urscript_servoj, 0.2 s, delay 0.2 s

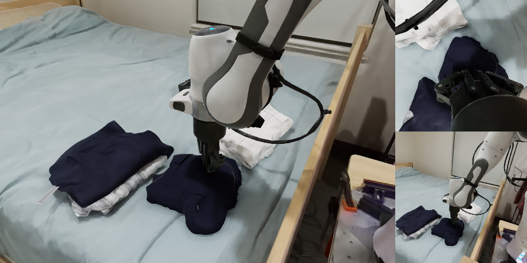R joints 11 12 -10 -148 2 160 -47, 445 -1 51, 0 -2 -100, -73 68 -1, 17. Camera 202 489 534, 41 -72 -56, -87 -49 0
servoj([0.1903, 0.2151, -0.1739, -2.5802, 0.0432, 2.7923, -0.8215])
rq_move(205)

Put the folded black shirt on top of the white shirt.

servoj([0.1703, 0.2348, -0.1478, -2.5752, 0.0937, 2.8032, -0.8489])
rq_move(255)
